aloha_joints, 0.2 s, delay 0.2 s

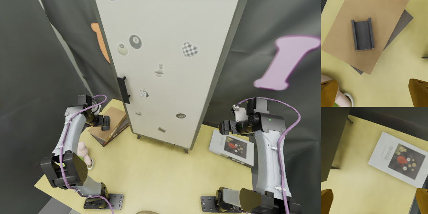R joints -12 77 98 -83 -6 -12, 272 -351 319, 48 1 -88, 2 -100 0, 93. L joints 12 91 90 -65 4 6, 361 379 230, 41 2 -91, 9 -100 1, 81. Camera -111 -5 889, 68 2 -73, 2 -100 -1
[0.215, 1.593, 1.578, -1.140, 0.064, 0.113, 0.87, -0.210, 1.337, 1.706, -1.457, -0.104, -0.205, 1.00]

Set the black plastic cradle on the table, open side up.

[0.232, 1.779, 1.604, -1.016, 0.027, 0.056, 0.86, -0.210, 1.337, 1.706, -1.457, -0.104, -0.205, 1.00]
